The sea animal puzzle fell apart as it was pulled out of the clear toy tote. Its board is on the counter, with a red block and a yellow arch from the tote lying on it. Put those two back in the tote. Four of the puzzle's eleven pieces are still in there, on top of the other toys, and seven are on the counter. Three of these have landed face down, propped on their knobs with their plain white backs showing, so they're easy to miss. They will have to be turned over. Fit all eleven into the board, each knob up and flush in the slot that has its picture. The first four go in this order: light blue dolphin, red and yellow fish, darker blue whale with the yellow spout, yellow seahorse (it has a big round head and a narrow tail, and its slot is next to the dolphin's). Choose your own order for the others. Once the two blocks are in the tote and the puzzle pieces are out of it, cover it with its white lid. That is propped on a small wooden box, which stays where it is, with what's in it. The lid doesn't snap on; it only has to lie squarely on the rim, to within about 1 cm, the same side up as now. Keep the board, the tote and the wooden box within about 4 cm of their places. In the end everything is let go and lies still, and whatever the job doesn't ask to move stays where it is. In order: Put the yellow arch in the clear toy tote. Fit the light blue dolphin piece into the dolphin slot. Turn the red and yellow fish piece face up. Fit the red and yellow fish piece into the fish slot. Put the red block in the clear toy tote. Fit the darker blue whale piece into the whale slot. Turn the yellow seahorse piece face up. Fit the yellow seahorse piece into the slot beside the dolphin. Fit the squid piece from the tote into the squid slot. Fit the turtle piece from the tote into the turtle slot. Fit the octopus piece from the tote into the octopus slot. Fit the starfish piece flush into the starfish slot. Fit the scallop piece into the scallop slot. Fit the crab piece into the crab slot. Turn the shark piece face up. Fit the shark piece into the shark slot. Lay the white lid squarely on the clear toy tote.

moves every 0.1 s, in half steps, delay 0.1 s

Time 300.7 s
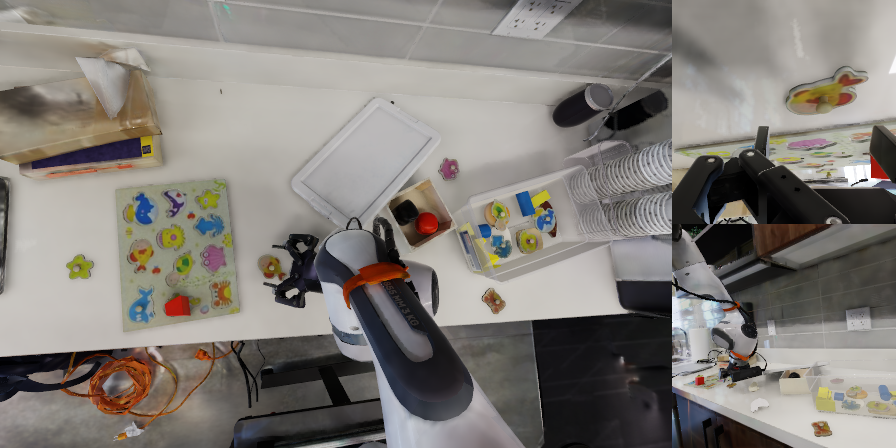C576 R491666255430570513480498402072e542531173

R509454487489500431480
R502460486491500433489
R504468490494504444491
R507476495495504442491
R511480499495504439491
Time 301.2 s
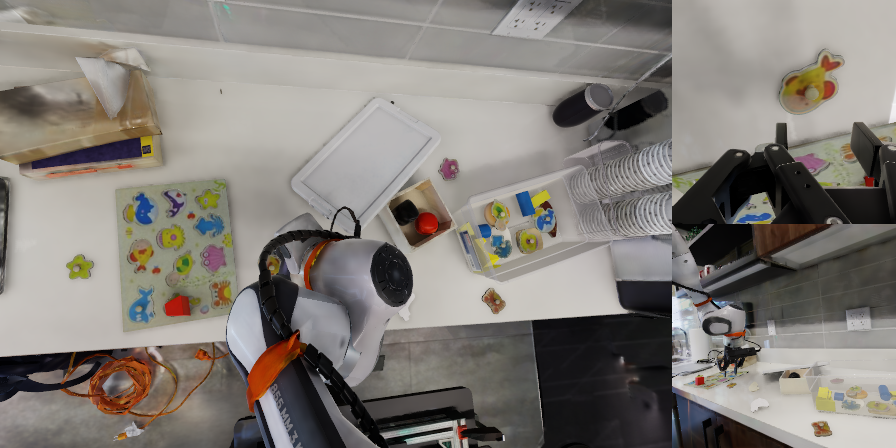C576 R491660253462592505482498402048e542527164

R510482504495504442488
R506480505493504448495
R505482507492504461493
R506488511493504469500
R505494512496502480500
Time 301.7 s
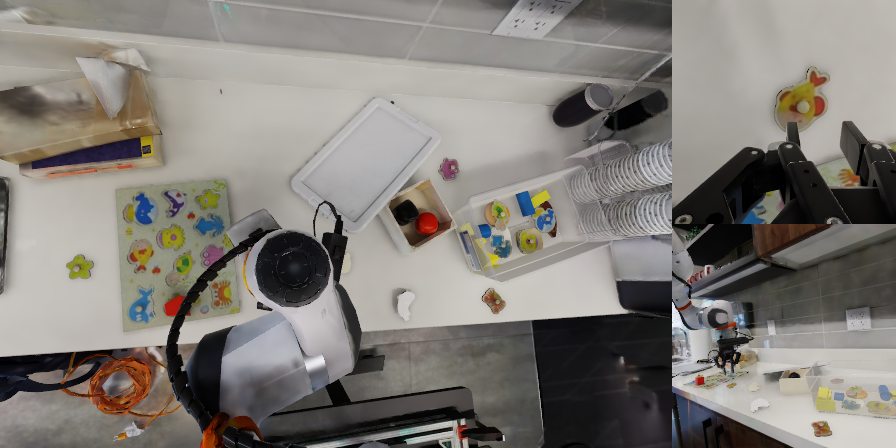C576 R492658252493600501481500402033e541527163

R505498512498502487500
R505498510500502492500
R503496508498500493500
R503494505
R500494506
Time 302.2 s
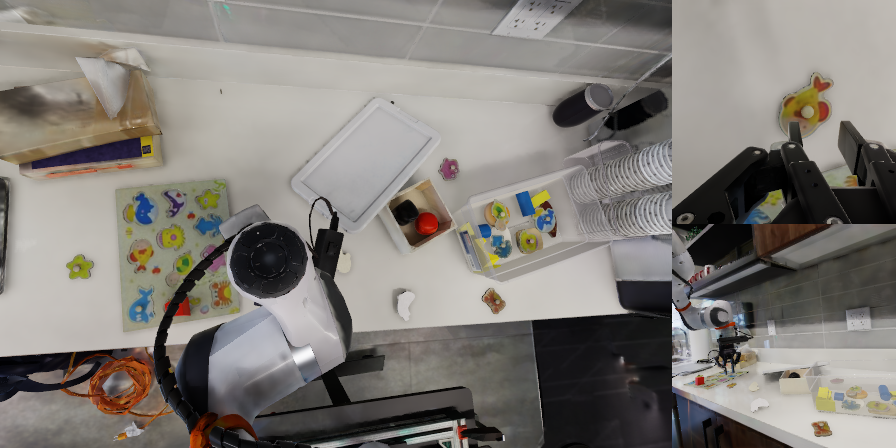C576 R493658253499600500480500402031e539528165

R500496506
hold
hold
hold
hold
